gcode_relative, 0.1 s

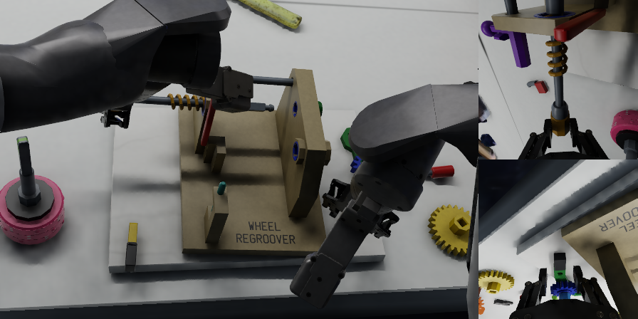R 380 -124 63, 28 -20 -94, 59 80 1, 35. L 515 177 128, 50 15 -85, -87 5 -50, 24. Camera 2 203 750, 55 -23 -81, -12 -97 19

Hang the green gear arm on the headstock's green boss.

T1 G91 G1 X3.9 Y-0.7 Z-5.8 A0.0 B0.0 C0.0 S36.4
T2 G91 G1 X-0.3 Y-8.3 Z-0.1 A0.0 B0.0 C0.0 S0.0
